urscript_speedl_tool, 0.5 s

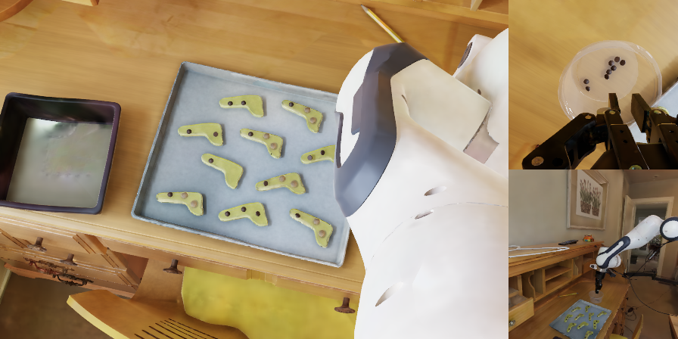R 223 760 310, -6 99 12, -91 -1 -40, 16. Camera 843, 0 93 36, 100 0 0

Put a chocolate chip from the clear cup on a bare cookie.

speedl(in_tool([-0.001, -0.001, -0.001, 0.00, 0.00, 0.00]), a=5)
rq_move(205)
